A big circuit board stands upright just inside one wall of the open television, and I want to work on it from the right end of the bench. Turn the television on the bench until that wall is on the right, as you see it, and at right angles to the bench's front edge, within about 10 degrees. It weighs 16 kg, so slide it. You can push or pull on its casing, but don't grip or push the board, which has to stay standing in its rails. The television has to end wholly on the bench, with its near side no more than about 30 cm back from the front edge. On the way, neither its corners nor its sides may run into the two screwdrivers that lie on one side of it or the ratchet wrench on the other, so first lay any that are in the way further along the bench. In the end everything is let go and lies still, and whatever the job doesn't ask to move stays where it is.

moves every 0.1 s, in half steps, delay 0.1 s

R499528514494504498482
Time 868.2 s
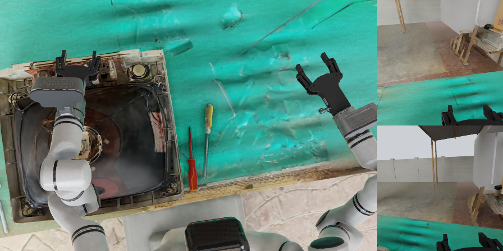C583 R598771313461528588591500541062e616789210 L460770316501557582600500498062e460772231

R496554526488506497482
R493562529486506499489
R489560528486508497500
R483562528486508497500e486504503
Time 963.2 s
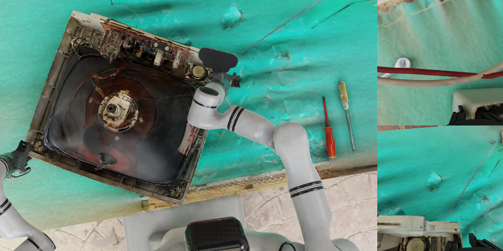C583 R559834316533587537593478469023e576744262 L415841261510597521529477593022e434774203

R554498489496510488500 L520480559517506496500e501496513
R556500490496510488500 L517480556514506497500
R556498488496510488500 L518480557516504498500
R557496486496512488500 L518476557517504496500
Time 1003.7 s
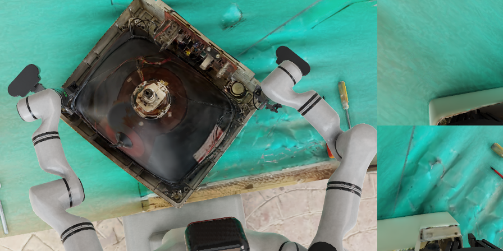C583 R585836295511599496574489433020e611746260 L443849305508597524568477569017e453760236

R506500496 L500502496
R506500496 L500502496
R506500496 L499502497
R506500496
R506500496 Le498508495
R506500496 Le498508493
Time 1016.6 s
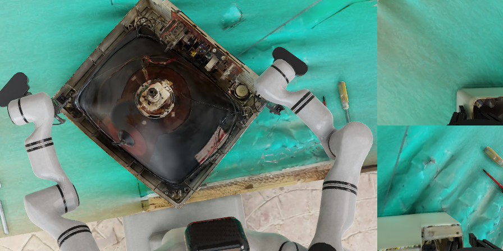C583 R588836291518598491574480436023e607746261 L437842294502599514565488575022e449763232

R551498462488504487500 L549480556517506490500
R546494464490504487500 L546480553516506491500
R546494464487506489500 L547484555516506491500
R549496463487506489500 L547482555516504491500
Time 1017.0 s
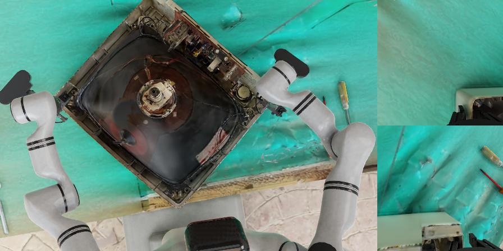C583 R589835290518598490574480436024e608746260 L438841295503599515566487574022e450762233

R547496463488506487500 L552480559517506490500e510498508
R550498461488504487500 L549480556516506491500
R550498461487504489500 L549480556517504490500
R547494463487506489500 L548476553517504490500
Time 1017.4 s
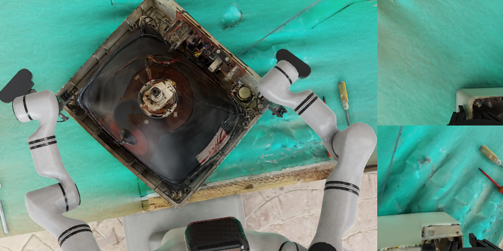C583 R589835290518598490573480435024e609746260 L439841296502599515567488573022e450762233

R547494463488506487500 L548476553517506490500
R548498461488504487500 L556476561517506490500e510498506
R550500460487504489500 L552478555516506491500
R550504460487506489500 L550476554517506490500
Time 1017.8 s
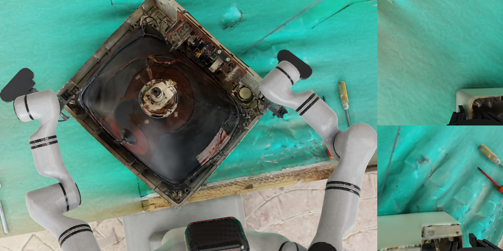C583 R590835289517598490573480434024e610746260 L439841296501599515568488573022e450762233

R548500461487506489500 L550478554517504490500
R548498461488504487500 L549476551517504490500
R548496459488504487500 L550476552517506490500
R547492463487504489500 L547476551514506491500
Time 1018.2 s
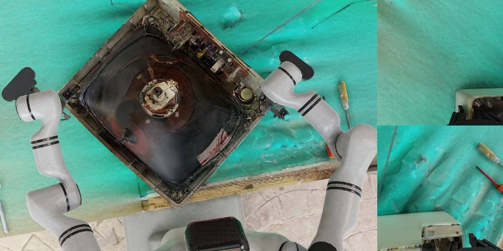C583 R590835288517598489572480434023e611746260 L440841297502599516568487572023e451763233

R544492464487504489500 L546476548514506491500
R544496464487506489500 L547480551514506491500
R544498464487506489500 L545484550514506491500
R545500462487504489500 L547484551516506491500
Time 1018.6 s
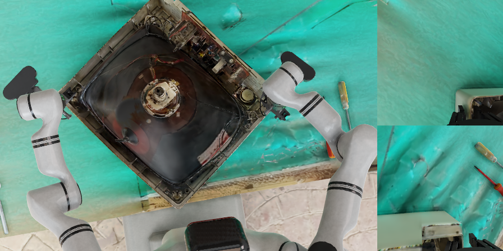C583 R591835288517598488571480433024e612746259 L441840298502599516569487571023e451762234

R548500461487504489500 L547480551516504491500
R548498461487504489500 L547478551516504491500
R546500460487504489500 L547474549514506491500
R555504453486506486500e514510493 L549472550514506491500
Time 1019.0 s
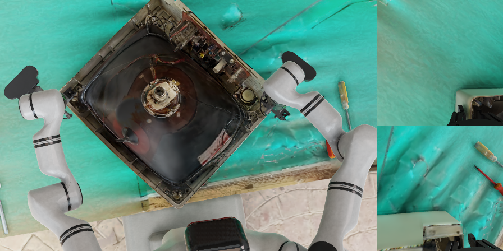C583 R591835288516598488571480433020e612746259 L441840298501599517569487571023e451763234

R550504455487506489500 L550476552516506491500
R549500457485504488500 L550480554517506490500
R550500455485504488500 L552482555517506490500
R548494454486506486500 L552478555517506490500
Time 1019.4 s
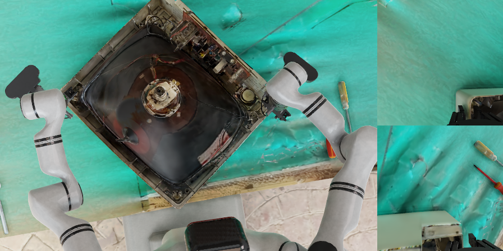C583 R591835287515598488571481432022e614746259 L441840298500599517570488570023e452763234

R547492456486506486500 L552472553517506490500
R547492456485504488500 L551468550517506490500
R547492458485504488500 L549472550514506491500
R543498463487504489500 L544480547514506491500
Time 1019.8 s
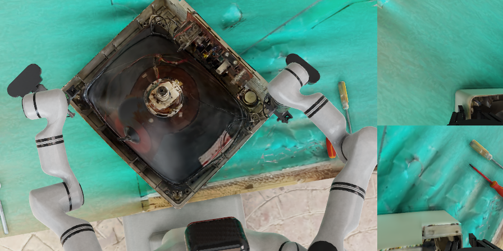C583 R593834285516598486569479431023e614746258 L443840300501598519570486570020e452763234

R540498464487504489500 L550480552514508491500e513492511
R541498462487504489500 L547480549514506493500
R541496460487504489500 L547482549514506491500
R543494461487504489500 L547482549514506491500
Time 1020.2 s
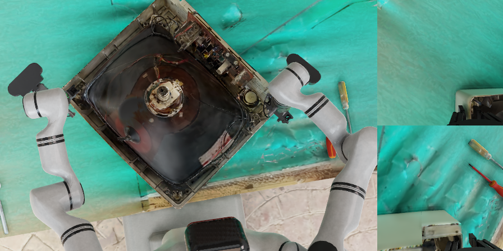C583 R593834285515598486569479431023e615746258 L443840300500598518572487569022e452763234

R544498459487504490500 L549478550514506491500
R543498461487504490500 L548472547514504491500
R535498466488502491500 L540476540514504493500
R527496474490502492500 L532482534512504492500
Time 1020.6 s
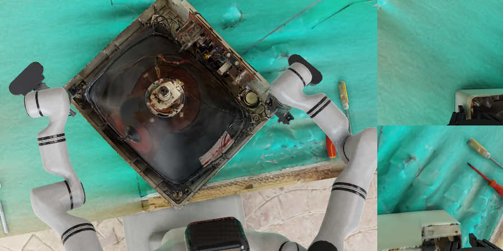C583 R593834285515598485568479430023e615746258 L444840301500598519572487568023e453763234

R524496477492502493500 L527488530509504493500
R521496480494500493500 L523492528509502495500
R517500483494500493500 L520492525509502495500
R514504486493502495500 L515492521508502497500
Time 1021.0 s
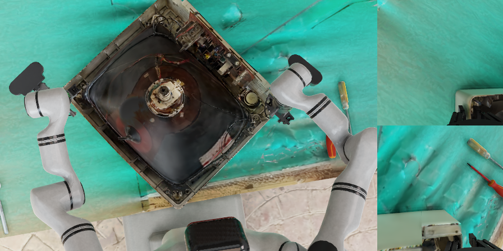C583 R593834285515598486568479430022e615746258 L443840301500598519572487568021e453763234

R511506487495500496500 L511490515506502496500
R513506488 L513490516506502496500
R514506486495502496500 L514494518505502498500
R514502486495502496500 L514496518505502498500
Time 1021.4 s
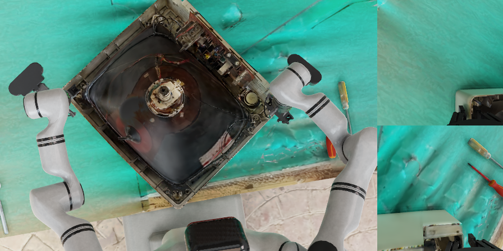C583 R593834285515598485569479430019e615747258 L443840301501598519572486568020e452763234

R513498488495502496500 L514496518505502498500
R500500500500500500500 L500500500500500500500
hold
hold
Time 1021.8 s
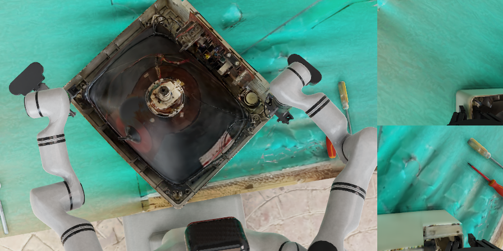C583 R593834285515598485569479430019e615747258 L443840300500598518572487568019e452763234

hold
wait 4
R493508506501502503500 L493508495499500502500
R487520512502502505500 L485520490
R487516512 L487520489
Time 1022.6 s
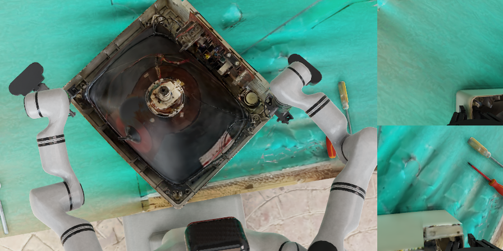C583 R593836285514598485568480429018e614747258 L443841301500598520572486568018e452763234

R488504508 L492512488
R510502491499500497500 L515502510500502500500
R530504473494500493500 L533500530506502496500
R538504470492502493500 L538498534509502495500
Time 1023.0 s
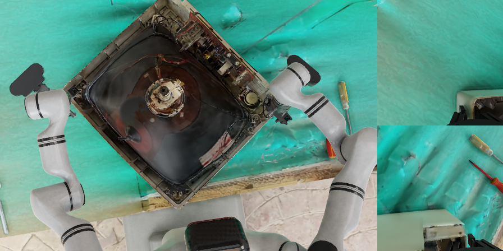C583 R593837284513598485568480430019e615748258 L443842301500598519572487568019e453763234

R547500463489502489500 L550490543513504490500
R548496461490502487500 L551482544513504488500
R550496460488502487500 L553476545513504488500
R550498460486502486500 L553478545513504488500
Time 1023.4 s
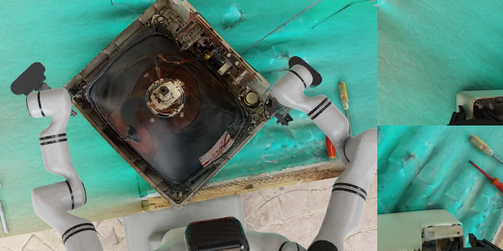C583 R593836284513598486568481430023e616748257 L443842301500598519572487568022e453763234

R548498461488504487500 L551478544513504490500
R554498455486502486500e511504494 L551482544513504490500
R550498460485502488500 L553486545513506490500
R554502457486502486500e509506493 L550484543513506490500
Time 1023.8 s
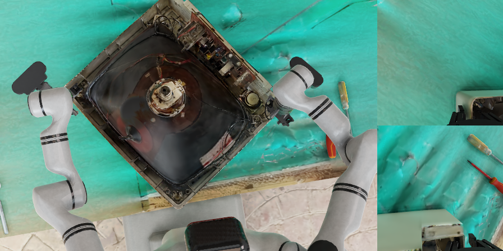C583 R593836284513598485568480429021e617748257 L444842302500598519572487568023e454763235

R549502457488502487500 L551482544514506491500
R549502457488504487500 L553480545514506491500
R550502455485504488500 L553478545513506488500
R548498459485504488500 L551482544513506490500
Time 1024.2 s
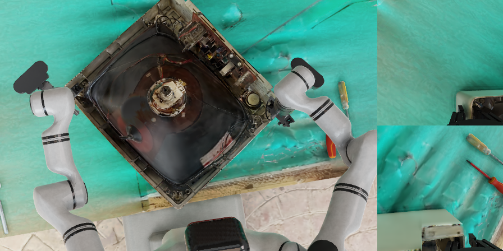C583 R594836283513598485567480429020e618748256 L445842302499598520573487567023e454763235

R554504450485504488500e514506493 L551484544513506490500
R550504455487504489500 L553486545513506490500
R547500458487504489500 L550484543513506490500
R551500453485504488500e509504495 L550484541513506490500
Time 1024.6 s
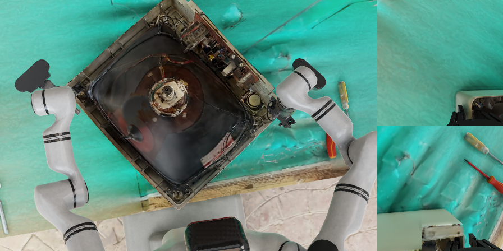C583 R595836282512598484566480428022e619748256 L446842303500598520574487566023e455763235

R547500456487502489500 L550480541514506491500
R544496459487502489500 L554482547515506489500e511502504
R544494459485504488500 L553488545513504490500
R543492461485504488500 L551488544513504490500
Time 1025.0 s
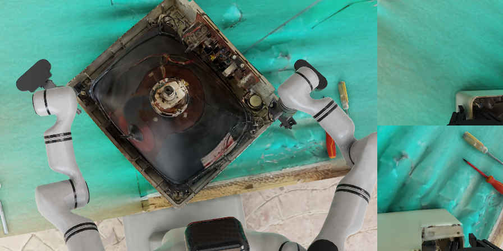C583 R595836281511598483566480427023e619748255 L447841304500598520574487565022e455763235

R541490460487502489500 L550486541513506490500
R542494459487502489500 L556488548514506491500e514500508
R545498457487502489500 L553488545514506491500
R545500457487502489490 L563490553515506489500e515500506
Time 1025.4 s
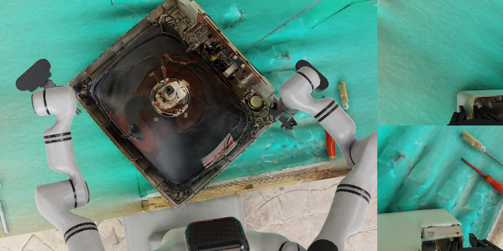C583 R596836281511598483565480427024e620748255 L447841304499598521575487565019e455763235

R545504456487504490490 L556484544514506491500
R546502454485504490504 L572490558517508490500e518498509
R547500452485504488500 L569490553515508489500e516496508
R548500450485502488500 L572492556515508489500e520498510
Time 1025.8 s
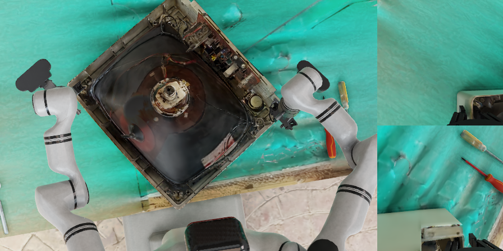C583 R596836281510598484565481426023e621748255 L446840304499598522575487565019e455764235

R547494452485502488500 L565490543513508490500
R547492452484504487500 L592496566518512488500e527498513
R548496450484504487500 L567494542511508489500
R548496448484504487500 L595500563516512487500e526498515
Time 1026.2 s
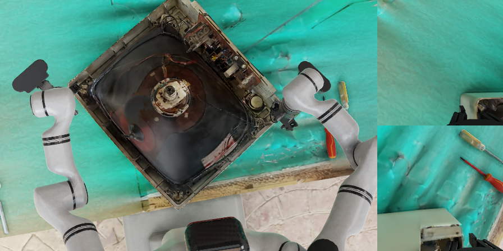C583 R596836280509598483564481426024e622748254 L446839305498597523575487564019e454764235

R548496448484504487500 L582498547513510488500e518500509
R549496446484504487500 L584494548512510485500e520502508
R549496446484504487500 L587498547512510485500e524500510
R550494444482504486500 L589498546512510485500e523504507
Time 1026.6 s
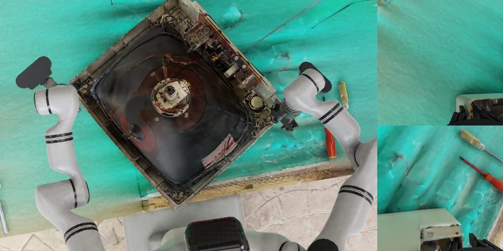C583 R596836280508598484564482425024e622748254 L446837306497597524576487564019e455763235

R550492444482504486500 L595500544510512485500e524504510
R551492443482504486500 L597502543510512485500e527504508
R553496441482504486490 L586498534510510487500
R559498433480504486500e515504489 L621512554514516482500e536506512
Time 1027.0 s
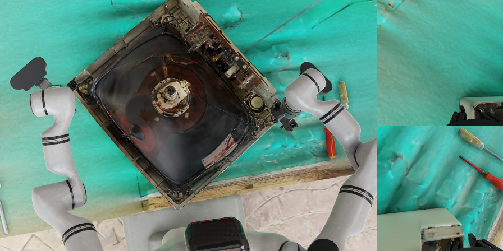C583 R596836280508598484563483424021e622748254 L445836307495597525576488563019e453763235

R555498436479504487500 L603508538509512482500e525504508
R562498424478504485500e518506488 L607508540509512482500e529506509
R557498432480504486500 L594504528507512483500
R565498418476504484500e518510486 L632518546510518480500e539510511
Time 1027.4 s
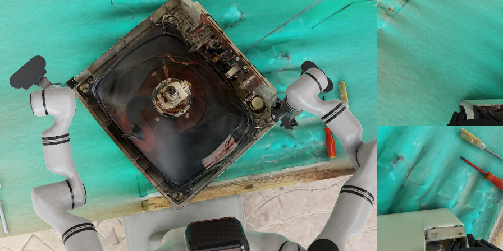C583 R596835280507598484563483424017e623748253 L445835308495596526577487563019e453763235

R557498432479504487500e513510488 L612512531507514481500e528508507
R565500416476504484500e517512485 L616516533507514481500e533508509
R556498430478504485500 L618514527505514481500e533508509
R554492433478502485500 L664534541506520474500e550512515
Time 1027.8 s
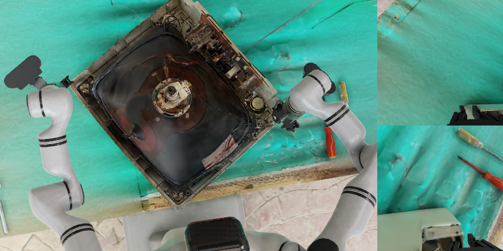C583 R596834280505599484562484423018e625748252 L444833309493596528578487562019e453763234

R555494431478502485500 L610518522503512482500
R553494437480502486500 L611510518504510474500e518506503
R551494436478504485500 L619514521506512474500e520508504
R552494434478504485500 L616516516503512475500e524508505
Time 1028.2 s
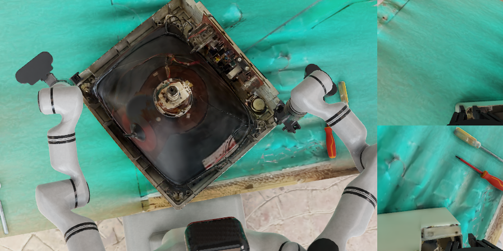C583 R597834279505598483561484423020e625748252 L443831310491595529578489561018e456763235

R554492433478502485500 L631528517502514473500e530510505
R554492433478502485507 L579520501499510487500
R555492431478502485500 L493508497
R556490430478502485500 L496512499
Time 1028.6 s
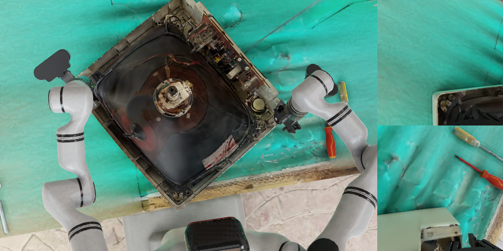C583 R597834278505599483561484422023e626748252 L460834313505595531580478556018e459764236

R554492429477502487500 L496514499
R555492427475502486500 L496512499499502504500
R555492427476502484500 L496512500
R555492425476502484500 L498512499
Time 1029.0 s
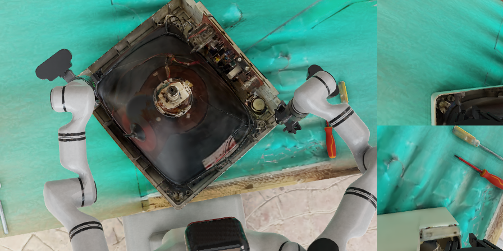C583 R597834278503599484560485421024e627748251 L461835314505595531580478555018e459764236

R558492424476502484500 L498512499
R559492422474502483500 L496512499499502504500
R559492422474502483500 L494512498
R559490420474502483500 L494512498
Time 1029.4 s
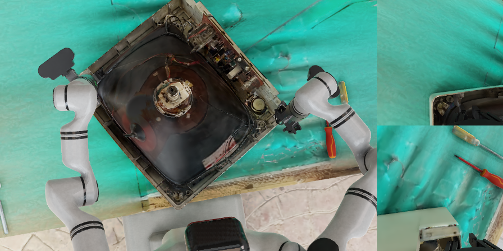C583 R597834278502599484560486421024e627748251 L462837315505595532581478554018e460764237

R553490426476502484500 L488516493
R549490431476502484500 L481518488496500505500
R547494435477500487500 L476520484495498507500
R544498438477500487500 L477516487495500507500
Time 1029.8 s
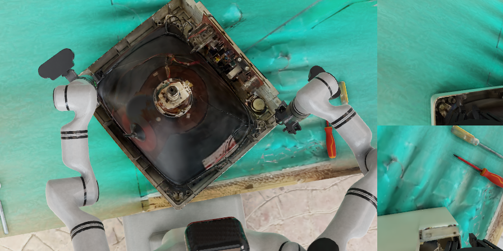C583 R597834278502599484559486420024e628748250 L460839314503595531581480555018e460764237

R540498443479500487500 L479516487496500505500
R536496447481498488500 L478514489496498505500
R532494450483498489500 L478516489496498505500
R532494450483498489500 L484510492496500505500
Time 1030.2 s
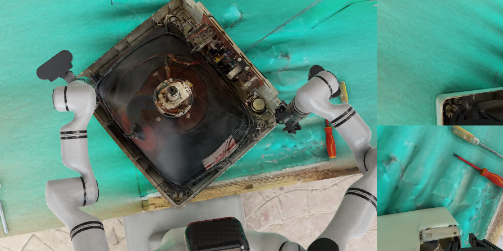C583 R597834278502599484559486420023e627748251 L458842313502596529581482556018e460764237

R533498449483500489500 L489508496
R533500449483500489500 L490508498
R533504449485500490500 L489510496
R500500500500500500500 L500500500500500500500
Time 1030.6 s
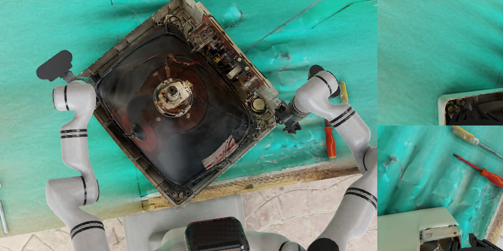C583 R597834278502599484559486420023e627748251 L458843313501596529581482556018e460764237

L500500500
R501500496 L497502497
R503500497 L494506493
R503500497 L494504493
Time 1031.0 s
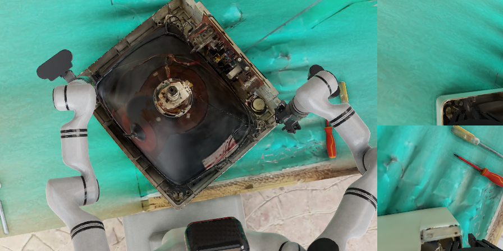C583 R597834279502599484558486420020e627748251 L458842314502595530581481555018e461764237

R503500497 L494504493
R504498495 L494504493
R504498495 L493504495
R503500497 L497504497
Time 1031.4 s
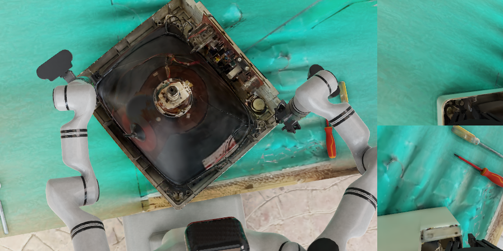C583 R597834279502599484559486420019e626748251 L458842313501596529581482556018e461764237

R503500497
R504500495
R504500495
R504500495
R504500495 L500478500
R504500495 L500458500
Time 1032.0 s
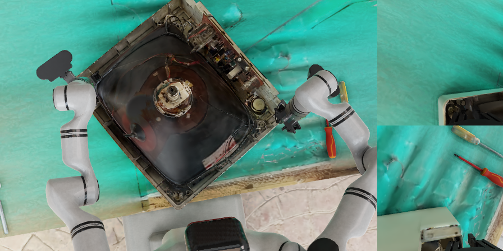C583 R597834279502599484559486420019e626748251 L458842313501596528581483555018e460763237

R504500495 L497446503
R504500495 L499446502
R504500495 L496448500500500500514
R504500495 L493448497
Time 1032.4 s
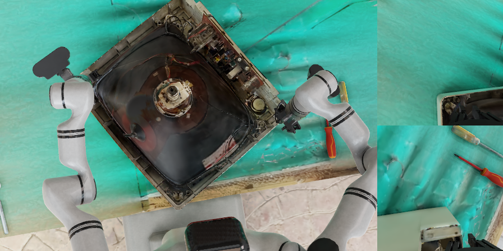C583 R597834279502599484559486420019e626748251 L458831313501596528581483555023e458762238

R504500495 L477468482497494501500
R504500495 L469488475495492502493
R504500495 L466500472492494503492
R504500495 L481496488497496501494
